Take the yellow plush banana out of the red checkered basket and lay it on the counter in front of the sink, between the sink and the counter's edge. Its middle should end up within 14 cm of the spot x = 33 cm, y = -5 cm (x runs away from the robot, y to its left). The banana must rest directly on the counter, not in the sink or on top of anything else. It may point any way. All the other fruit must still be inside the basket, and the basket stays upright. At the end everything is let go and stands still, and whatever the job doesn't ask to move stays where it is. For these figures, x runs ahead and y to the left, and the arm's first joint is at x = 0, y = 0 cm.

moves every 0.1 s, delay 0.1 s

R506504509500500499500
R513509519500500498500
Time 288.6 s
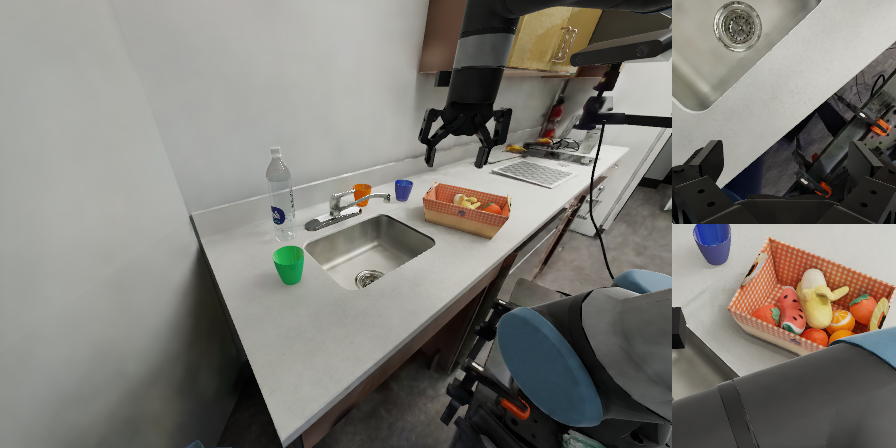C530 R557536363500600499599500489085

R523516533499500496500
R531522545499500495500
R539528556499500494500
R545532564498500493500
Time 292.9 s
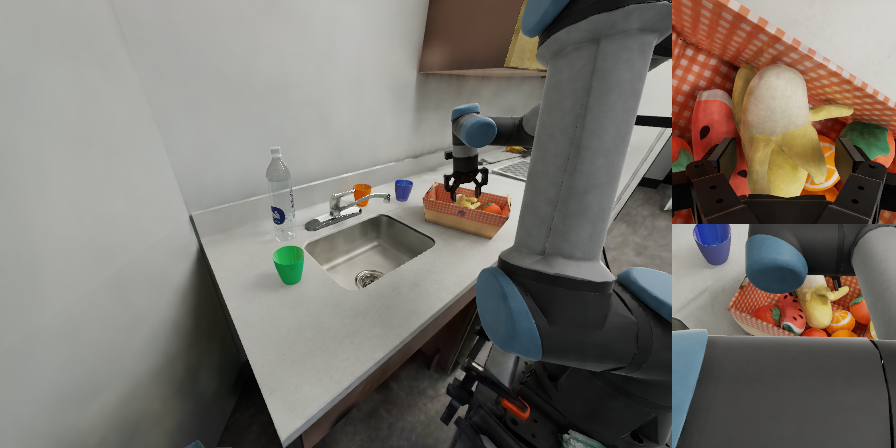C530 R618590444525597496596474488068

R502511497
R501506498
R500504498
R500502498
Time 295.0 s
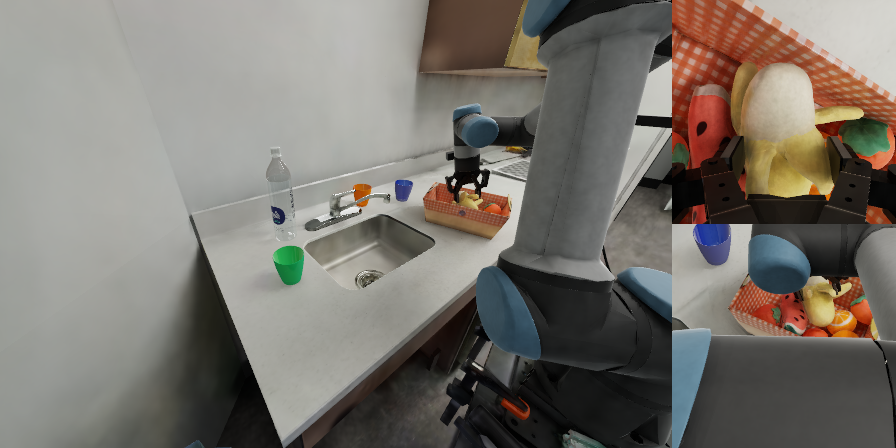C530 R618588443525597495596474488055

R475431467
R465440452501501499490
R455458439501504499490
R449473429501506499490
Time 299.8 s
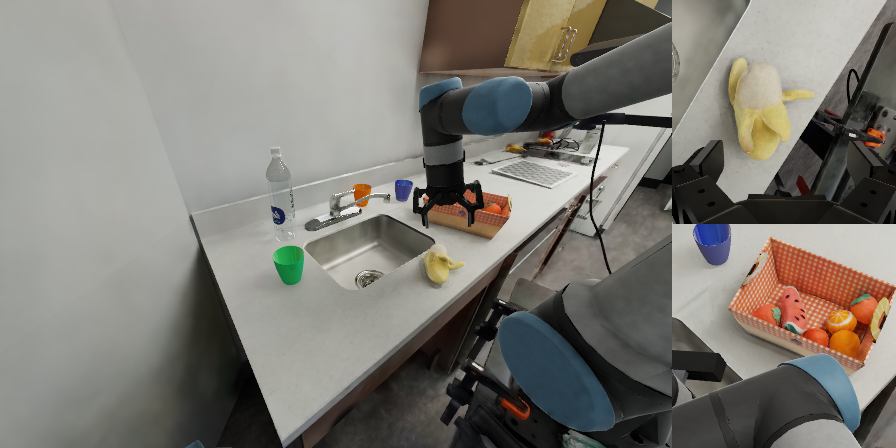C530 R567574371524596489590474465084

R500493502
R500496502
R500498502
hold
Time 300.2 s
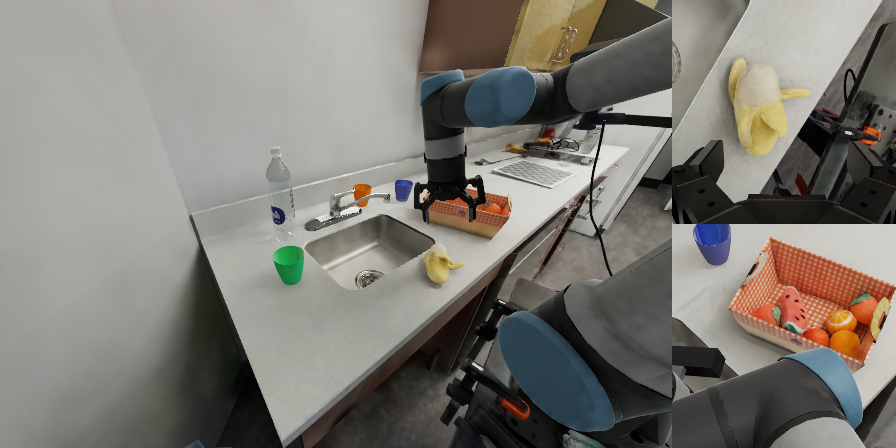C530 R567572371524597490590474465084

hold
hold
hold
hold
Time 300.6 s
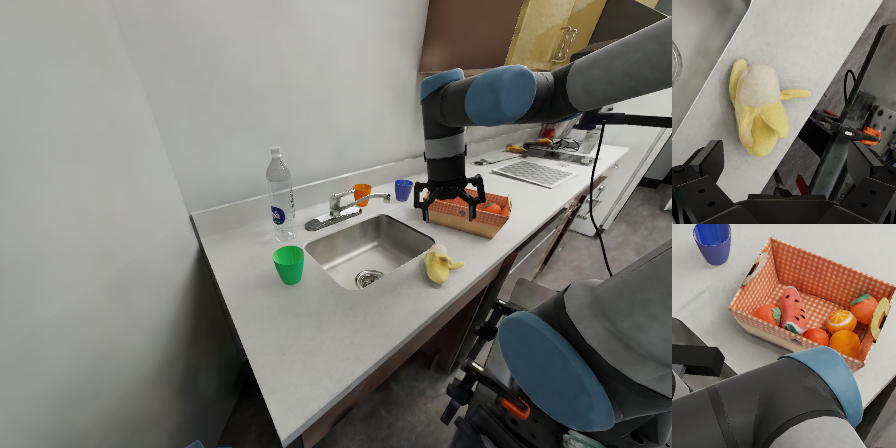C530 R567571371524597490590474465084

hold
hold
hold
hold
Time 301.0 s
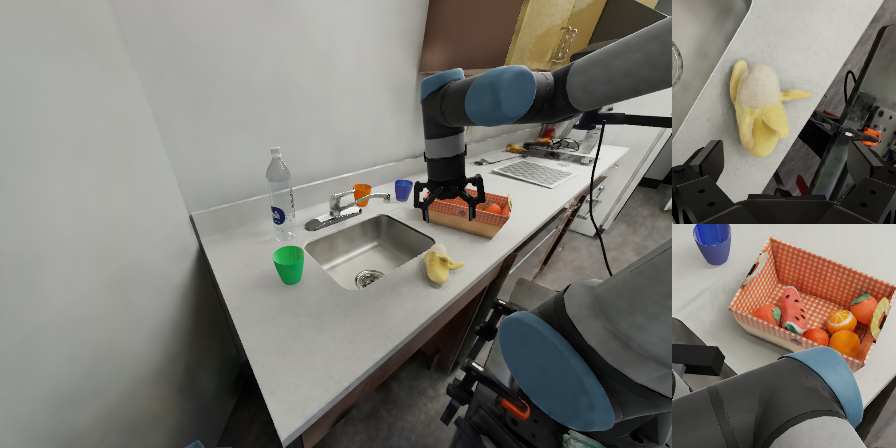C530 R567571371524597490590474465084

hold
hold
hold
hold
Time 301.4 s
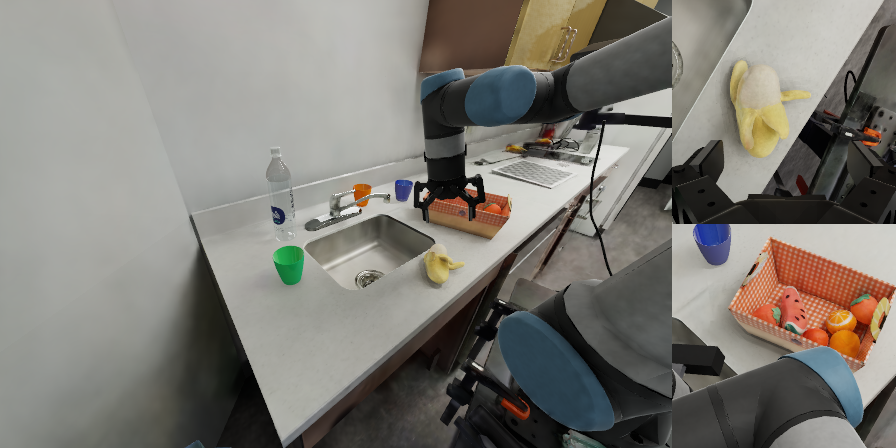C530 R567571371524597490590474465084

done
